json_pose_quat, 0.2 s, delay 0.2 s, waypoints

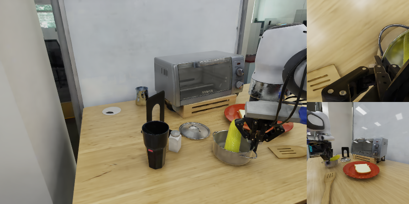R 429 -5 46, 1 0 -100, 89 46 0, 6. Camera 308 528 407, 66 -63 -41, -70 -72 -3
{"arm": {"position": [0.429, -0.005, 0.046], "rotation": [0.003, 0.519, 0.855, 0.000], "gripper": 0.006}}

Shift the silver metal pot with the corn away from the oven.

{"arm": {"position": [0.429, 0.002, 0.056], "rotation": [0.001, 0.519, 0.855, 0.002], "gripper": 0.000}}
